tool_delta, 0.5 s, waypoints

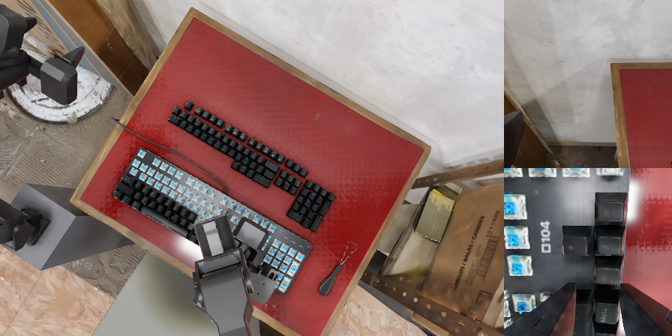R -41 835 -105, 1 100 4, -51 4 -86, 23. L -310 600 266, 39 63 67, 86 2 -52, 86. Camera 890, 0 99 10, 100 0 0

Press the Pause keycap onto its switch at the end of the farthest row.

R502336503498502500499 L500500500500500500501
